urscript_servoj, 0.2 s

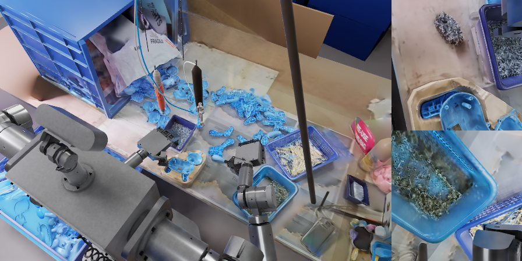R joints -90 79 -125 122 161 47 -5, 485 -281 174, 2 -31 -95, -99 10 -6, 82, tips -59 -47 147, -84 -141 146, -59 -159 143, -6 -90 64. L joints -72 -100 -46 89 -69 35 -88, 371 64 141, 0 -14 -99, 96 28 -4, 76, tips -58 69 138, -72 152 129, -51 180 130, -11 105 32. Camera -97 -384 1211, 49 31 -82, 52 -85 -1
servoj([-1.5699, 1.3758, -2.1863, 2.1223, 2.8170, 0.8199, -0.0816]) # right
rq_move(87) # right
set_thumb([-0.059, -0.047, 0.147]) # right
set_index([-0.084, -0.141, 0.146]) # right
set_middle([-0.059, -0.159, 0.143]) # right
set_ring([-0.006, -0.090, 0.064]) # right
servoj([-1.2581, -1.7508, -0.8015, 1.5453, -1.2027, 0.6106, -1.5422]) # left
rq_move(104) # left
set_thumb([-0.058, 0.069, 0.138]) # left
set_index([-0.072, 0.152, 0.129]) # left
set_middle([-0.051, 0.180, 0.130]) # left
set_ring([-0.011, 0.105, 0.032]) # left

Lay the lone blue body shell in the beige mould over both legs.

rq_move(83) # right
set_thumb([-0.059, -0.048, 0.147]) # right
set_index([-0.083, -0.140, 0.146]) # right
servoj([-1.2323, -1.7614, -0.8093, 1.5898, -1.2273, 0.5877, -1.4913]) # left
rq_move(97) # left
